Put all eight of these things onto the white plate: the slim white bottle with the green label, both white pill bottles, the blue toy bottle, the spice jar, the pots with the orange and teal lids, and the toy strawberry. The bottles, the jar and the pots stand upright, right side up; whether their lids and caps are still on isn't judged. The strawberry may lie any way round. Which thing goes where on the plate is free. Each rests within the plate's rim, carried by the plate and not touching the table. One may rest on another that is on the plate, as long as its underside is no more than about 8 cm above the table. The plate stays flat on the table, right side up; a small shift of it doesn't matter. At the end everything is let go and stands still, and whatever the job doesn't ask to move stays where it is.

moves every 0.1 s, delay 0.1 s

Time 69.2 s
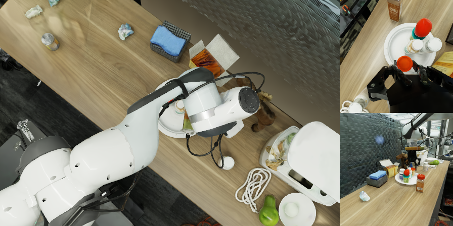C580 R525792295467594503514502599051e444690242

R493495503502501502490
R493495502
R493496500
R494496499
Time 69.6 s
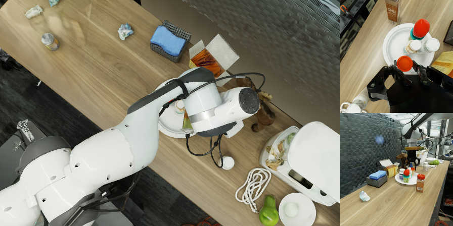C580 R524791296467594505515501599051e444690242

R495496498
R496497499
R497498499
R498499499
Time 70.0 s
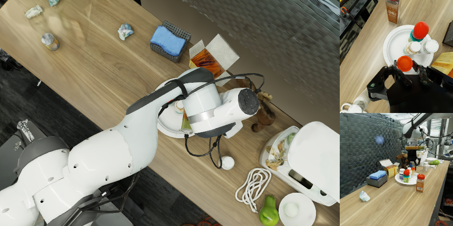C580 R523790295466594505515500599051e443689241

hold
hold
hold
hold
